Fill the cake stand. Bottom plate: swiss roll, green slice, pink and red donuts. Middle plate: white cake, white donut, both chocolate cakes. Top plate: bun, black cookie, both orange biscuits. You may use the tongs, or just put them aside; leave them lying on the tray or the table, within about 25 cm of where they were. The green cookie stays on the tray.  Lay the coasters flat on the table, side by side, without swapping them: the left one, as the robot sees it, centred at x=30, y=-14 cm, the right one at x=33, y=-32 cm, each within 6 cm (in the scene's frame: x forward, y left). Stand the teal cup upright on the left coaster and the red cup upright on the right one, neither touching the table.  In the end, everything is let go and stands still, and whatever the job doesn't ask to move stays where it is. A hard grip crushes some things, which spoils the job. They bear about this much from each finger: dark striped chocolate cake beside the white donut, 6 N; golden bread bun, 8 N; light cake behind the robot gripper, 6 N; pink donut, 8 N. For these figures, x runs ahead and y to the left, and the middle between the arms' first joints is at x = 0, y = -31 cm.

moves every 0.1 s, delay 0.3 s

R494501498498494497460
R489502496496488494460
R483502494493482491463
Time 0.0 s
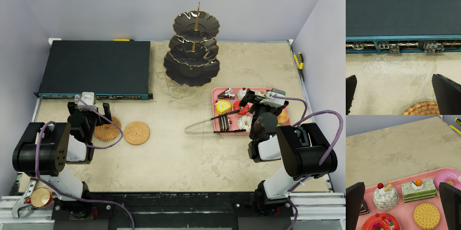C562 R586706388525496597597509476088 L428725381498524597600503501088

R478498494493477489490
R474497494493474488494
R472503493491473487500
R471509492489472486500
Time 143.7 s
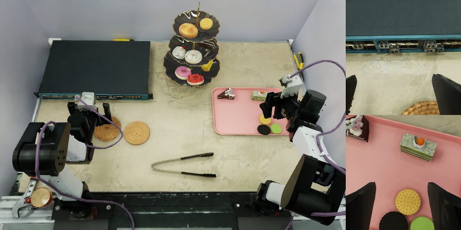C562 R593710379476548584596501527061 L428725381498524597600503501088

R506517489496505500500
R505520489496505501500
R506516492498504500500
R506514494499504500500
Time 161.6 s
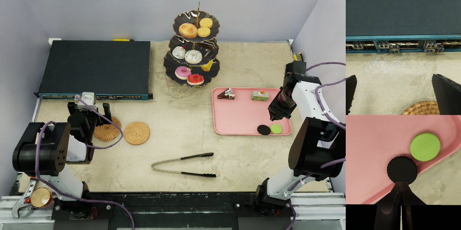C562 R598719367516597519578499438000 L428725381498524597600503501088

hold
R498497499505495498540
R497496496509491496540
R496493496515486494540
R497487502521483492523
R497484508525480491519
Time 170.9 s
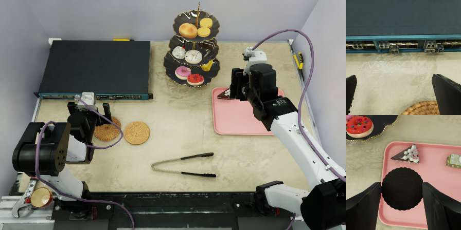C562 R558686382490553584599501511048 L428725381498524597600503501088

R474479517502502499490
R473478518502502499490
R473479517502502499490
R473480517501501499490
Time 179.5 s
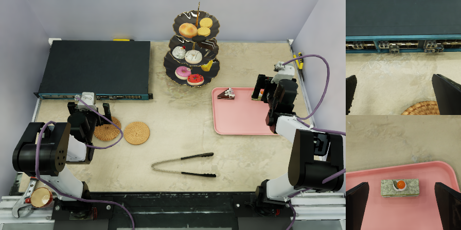C562 R595712398512538592599499488078 L428725381498524597600503501088

R495502502503496501500
R494500502502496501500
R494498502502496501500
R494498502502497501500
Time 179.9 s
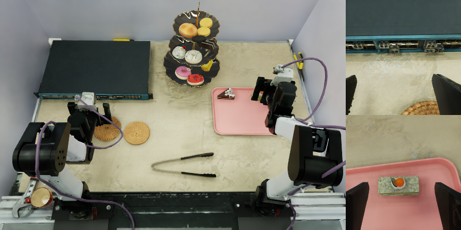C562 R595715398512538592599499488078 L428725381498524597600503501088

R494498502502497501500
R494498502502497501500
R494499501501497501500
R495501501
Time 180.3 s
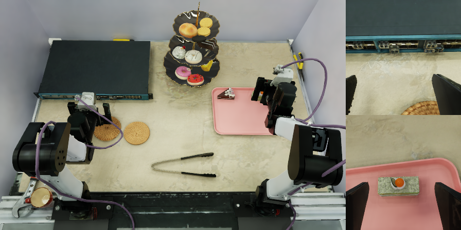C562 R595715398511537592599499488078 L428725381498524597600503501088

R497502500
R498502500
hold
hold
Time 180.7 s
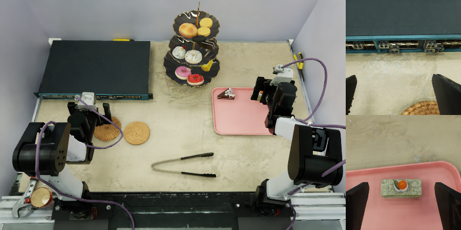C562 R594715399509536593600500490078 L428725381498524597600503501088

hold
R501509506
R501519512500499500500
R501529513
R501530512
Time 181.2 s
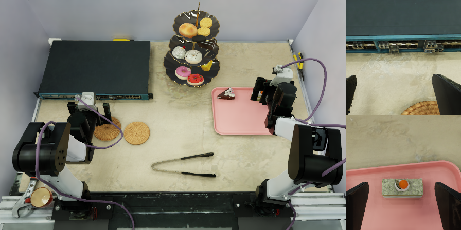C562 R594715399509536593600500491078 L428725381498524597600503501088

R500518510504499499500
R501512508506500499500
R501507506505500499500
R501506506505500499500
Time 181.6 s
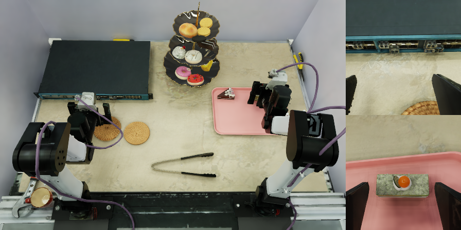C562 R594727401508541591600500491078 L428725381498524597600503501088

R500501505504500499500
R500497504504500499500
R501495503503500499483
R501495503502500499483
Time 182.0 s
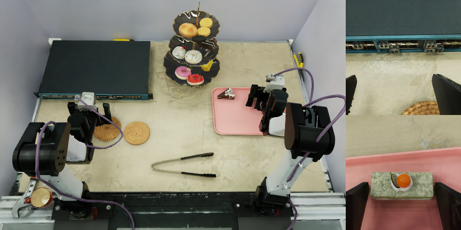C562 R594732402508539592600500492078 L428725381498524597600503501088

R501497501501500500488
R500498501
R501498501
R500498501
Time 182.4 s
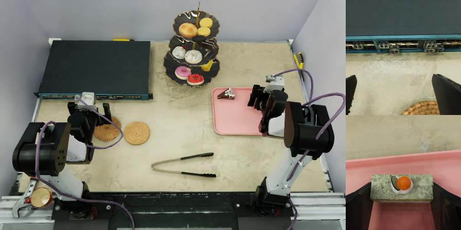C562 R594732402508537593600500492063 L428725381498524597600503501088

R500492501
R500486501
R500476501
R500465501
R500457502
R501455504
R501468503
R500483501
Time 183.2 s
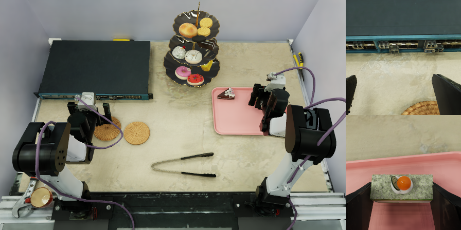C562 R594728402508537593600500492063 L428725381498524597600503501088

R500495499
R500497500
R500494502
R500492503
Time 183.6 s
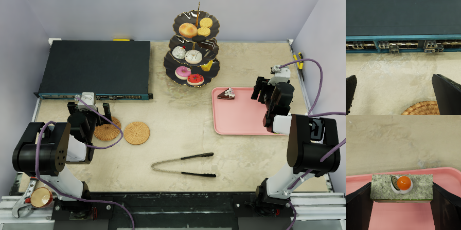C562 R594719403507535593600500492063 L428725381498524597600503501088

R501491503
R501490503
R501492502
R500495501
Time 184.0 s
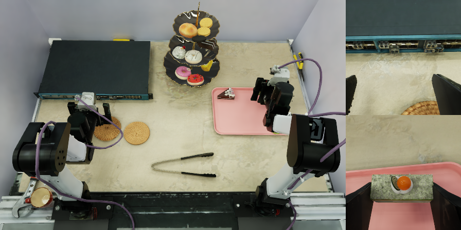C562 R594720402507538592600501492063 L428725381498524597600503501088

hold
hold
hold
R492499503500492500500
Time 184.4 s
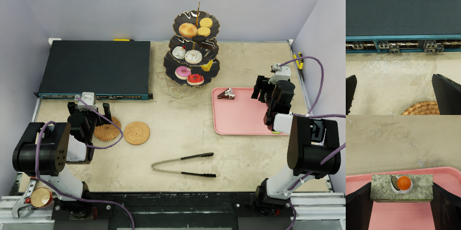C562 R594718403507537593600500492063 L428725381498524597600503501088

R483498506500484500500
R476497509500477500500
R472498509500474500500
R469503508499472500500
R467509506497471500500
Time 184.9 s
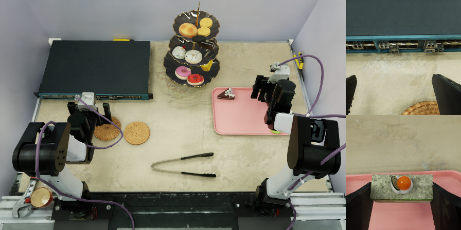C562 R592716404501536593600500499063 L428725381498524597600503501088

R466514505496470500500
R467515504495470500500
R467514503495470500500
R467514502495469501500
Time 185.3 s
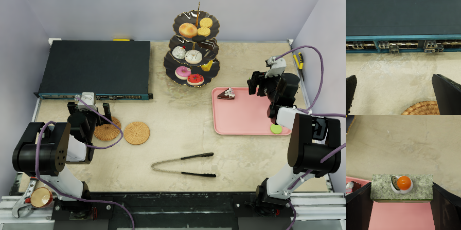C562 R584712408478532592597499524063 L428725381498524597600503501088

R467515501495469501500
R467516499494469501500
R464518499493470501500
R462518500493470501500
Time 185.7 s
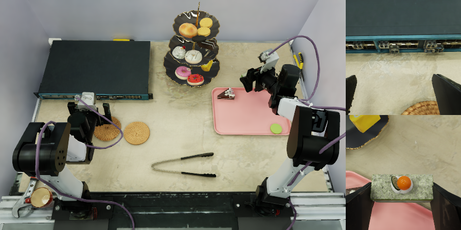C562 R576710412454532583587497549063 L428725381498524597600503501088

R459521502493474501500
R455524503492477502500
R454527504492483502500
R457527506492488502500
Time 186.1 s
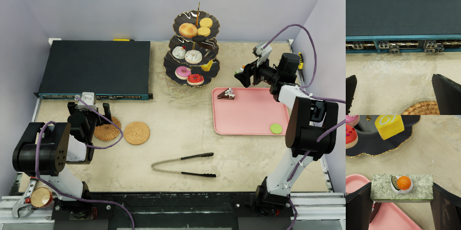C562 R569708416435533569572495570063 L428725381498524597600503501088

R461526509493493502500
R464524511493496502500
R474522509493499502500
R480523510494501501500
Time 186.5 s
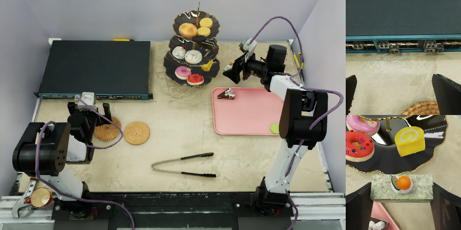C562 R557710421425534557559496580063 L428725381498524597600503501088

R485524510494502501500
R487523511495502500500
R488525509496502500500
R490525506496502500500
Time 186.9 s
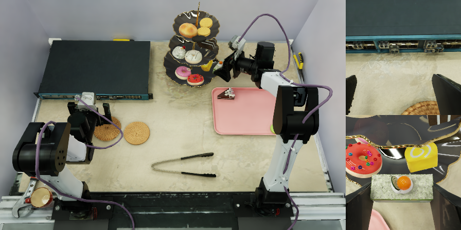C562 R548713423422534553556498583063 L428725381498524597600503501088

R492525505496502501500
R495524504496502501500
R495524503496501501500
R495523503497501501500
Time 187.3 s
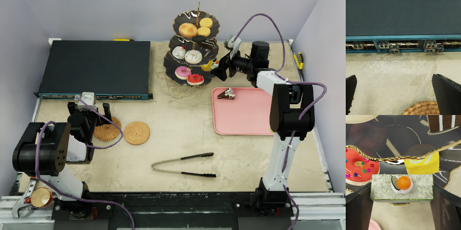C562 R545715425423535553556498583063 L428725381498524597600503501088

R494524502497501500500
R494523502497501500500
R495521501496501500515
R496520500496501501515
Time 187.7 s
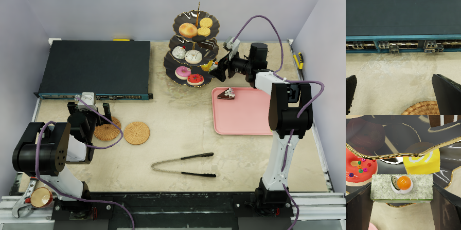C562 R545718426423535553557499582063 L428725381498524597600503501088

R496519500496501501512
R496519500496501501500
R497520500496501500500
R497518499496501500500
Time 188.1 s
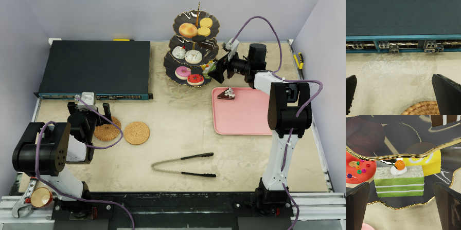C562 R545718427423535553557499582076 L428725381498524597600503501088

R498511499497501500500
R499503499
hold
hold
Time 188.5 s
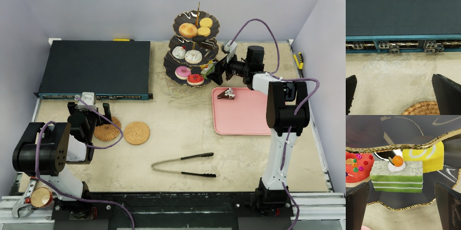C562 R544723427423536553557501582077 L428725381498524597600503501088

hold
hold
hold
R503493497
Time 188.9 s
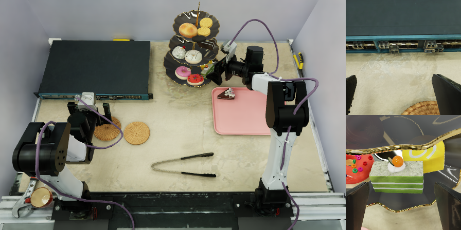C562 R544723427423536553558501582077 L428725381498524597600503501088

R506485495
R514480489
R521476483
R530473476
R536472473
R536475469501500500500
R532479465500501500500
R521482462498507500510
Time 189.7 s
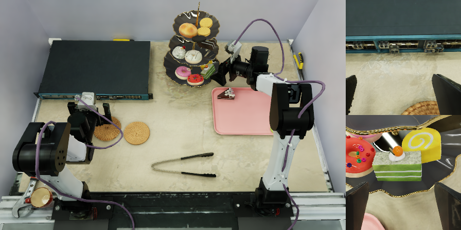C562 R549720424425537555560502580077 L428725381498524597600503501088

R513482462498513499510
R504483467498519498507
R501482477499524497500
R498482484500527497500
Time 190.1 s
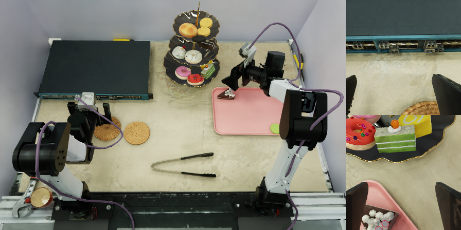C562 R559716414429538559564503576083 L428725381498524597600503501088

R499484487500529497500
R503488488499530497500
R506489490499529498500
R508491493500525498500
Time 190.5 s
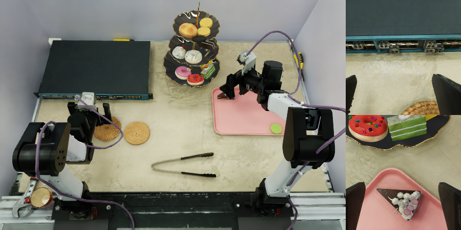C562 R557713404442543569578503563087 L428725381498524597600503501088

R510496496501519499500
R511500499501514499500
R509503500502509499500
R506502501502507500500
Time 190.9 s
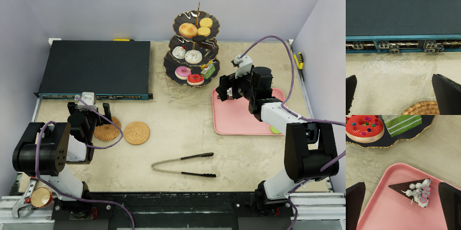C562 R555712400460546579590502544087 L428725381498524597600503501088

R503502500503505500500
R502502500502504500500
R502501501502503500500
R502499502
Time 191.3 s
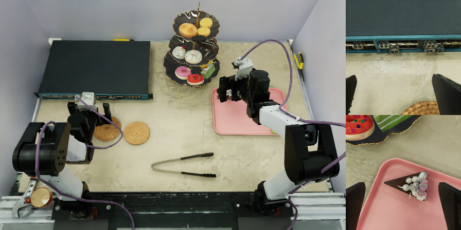C562 R557714399467547582593501537087 L428725381498524597600503501088

R502499502
R502500501
hold
hold
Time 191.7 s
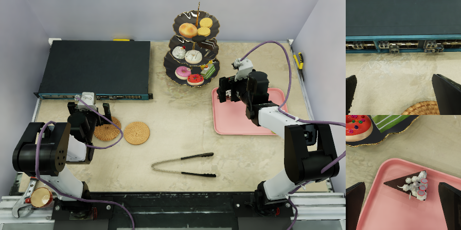C562 R557714399469547583594501535087 L428725381498524597600503501088

hold
hold
hold
R498509506500502500495
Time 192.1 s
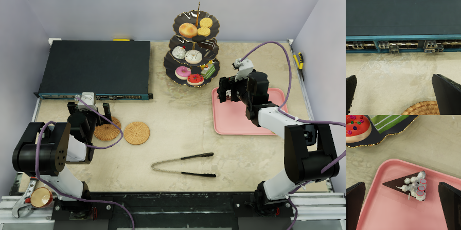C562 R558714399470546583594501534087 L428725381498524597600503501088

R496519513500504500495
R495529514499504500500
R496533512500504500500
R499522509502503500500
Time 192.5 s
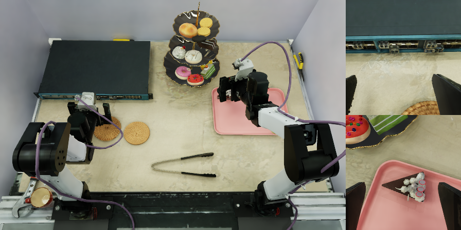C562 R557715400470545584594500533084 L428725381498524597600503501088

R500512507504502500500
R500507506504501500500
R500506505503500501500
R499509504
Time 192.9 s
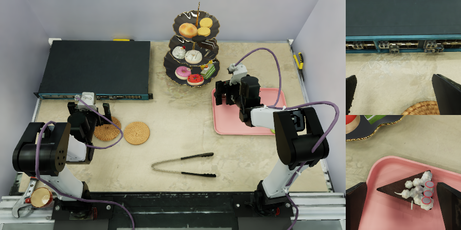C562 R556726402473548583595501530083 L428725381498524597600503501088

R499512502
R500508502
R500505501
R500500501501500500492
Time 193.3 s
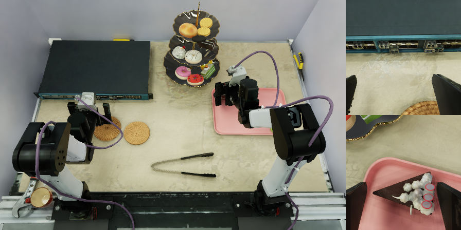C562 R556729403474546585596500530083 L428725381498524597600503501088

R500500501501500500492
R500501501500500500484
R500501500500500500484
R500502500500500500484
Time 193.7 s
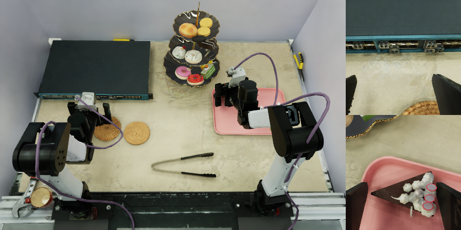C562 R556730403474546585596500529078 L428725381498524597600503501088

R500501500500500500484
R500502500499500500484
R500501500499500500484
R500501500499500500492
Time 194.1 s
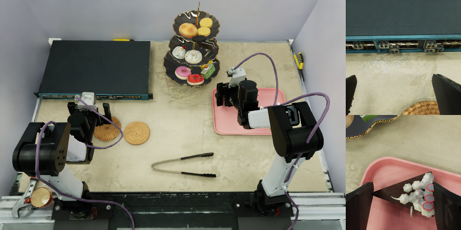C562 R556730403474545585596500529066 L428725381498524597600503501088

R500501500499500500492
R500495500499500500492
R500489500
R500479500
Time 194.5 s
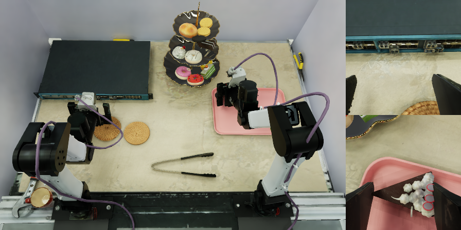C562 R556730403474545585596500529066 L428725381498524597600503501088

R500468500
R500458500
R499450503
R499458504
R500472502
